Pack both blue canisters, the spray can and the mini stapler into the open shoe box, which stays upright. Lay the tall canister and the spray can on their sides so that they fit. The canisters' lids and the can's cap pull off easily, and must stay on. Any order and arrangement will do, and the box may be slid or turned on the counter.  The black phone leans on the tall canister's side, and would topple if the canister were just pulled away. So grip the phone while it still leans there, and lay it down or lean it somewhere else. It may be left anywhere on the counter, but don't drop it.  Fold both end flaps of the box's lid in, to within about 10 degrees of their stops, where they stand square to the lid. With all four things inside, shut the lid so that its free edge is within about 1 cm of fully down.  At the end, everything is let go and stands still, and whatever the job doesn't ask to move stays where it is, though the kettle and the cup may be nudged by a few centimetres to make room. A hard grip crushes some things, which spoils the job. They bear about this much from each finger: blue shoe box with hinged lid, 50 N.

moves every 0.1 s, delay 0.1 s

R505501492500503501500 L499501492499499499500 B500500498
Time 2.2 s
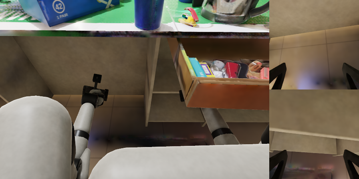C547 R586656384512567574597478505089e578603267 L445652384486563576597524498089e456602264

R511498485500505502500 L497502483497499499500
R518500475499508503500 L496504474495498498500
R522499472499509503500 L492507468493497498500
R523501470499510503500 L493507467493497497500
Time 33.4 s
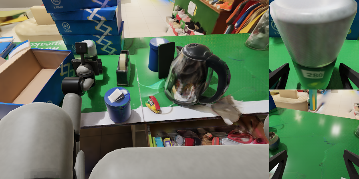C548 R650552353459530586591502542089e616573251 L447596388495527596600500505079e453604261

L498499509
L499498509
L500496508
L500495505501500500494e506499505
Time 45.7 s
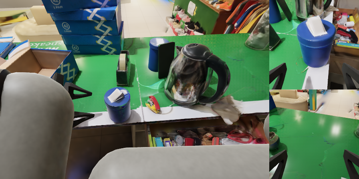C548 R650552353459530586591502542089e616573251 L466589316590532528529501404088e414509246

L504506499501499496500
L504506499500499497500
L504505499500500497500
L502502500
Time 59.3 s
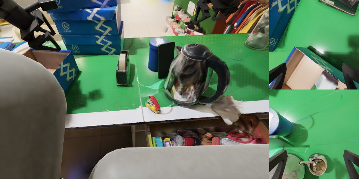C548 R568551390482588544593500538089e596525300 L430559364536583542547523415088e412512254

R459503494491499497500e473464505 L509491508503497496500
R469494498496499499500 L506493506502498498500
R474489499499500498500 L503494503
R470498497496500498500 L501495502
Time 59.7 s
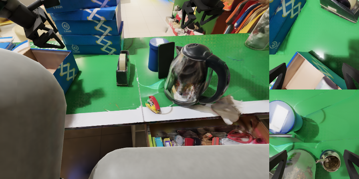C548 R556553387485593534592501538089e587516302 L432558366538581545550523417088e412513255

R463504495494499497500 L500495502
R473500498497499499500 L500495502
R477500499499499499500 L500495502
R482506498498500499500e480487499 L500497501
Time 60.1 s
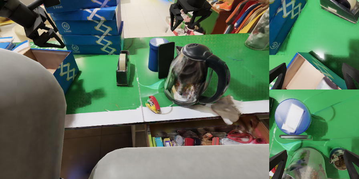C548 R546555384488595528592501538089e578508302 L432557367538581545550523417088e412513255

R481510496497500498500e478488500
R478506497
R482502498499499500500
R490502499
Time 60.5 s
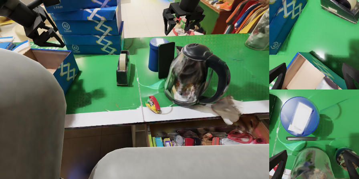C548 R540559383489596524593501538089e572505302 L432557367538581545550523417088e412513255

R493504499e485491498
R493504498499500499500e483489497
R488500499
R485499500499499501500
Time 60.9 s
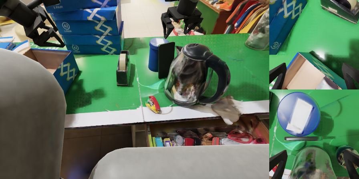C548 R540561382492597523593499537089e568503301 L432557367537581545550523417088e412513255

R489504499
R492505498e486494498
R495503498e489493497
R494497501
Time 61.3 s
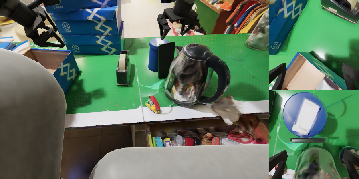C548 R538563381493598521593499537089e564502301 L432557367537581545550523417088e412513255

R493495501
R495498501
R495499501
R496499500
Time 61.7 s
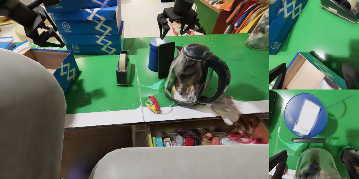C548 R537563382492597522593499537089e563501300 L432557367537581545550523417088e412513255

hold
hold
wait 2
R500506500
R499512499
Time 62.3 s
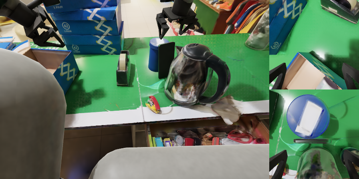C548 R536562382491597522593500537089e563501301 L432557367537581545550523417088e412513255

R500521498
R501525498e496502500
R504523499e494500499
R499515501
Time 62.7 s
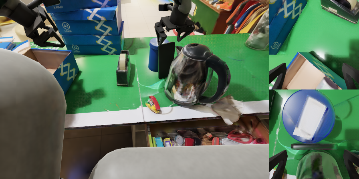C548 R536571381492597522593499537089e563502301 L432557367537581545550523417088e412513255

R493509503
R497511501
R500512500
R501511500e493501501
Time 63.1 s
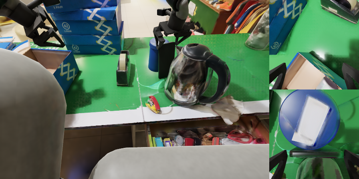C548 R535575382491597523593499537089e562503301 L432557367537581545550523417088e412513255

R500507500e492499500
R497504501
R495503502
R497506501
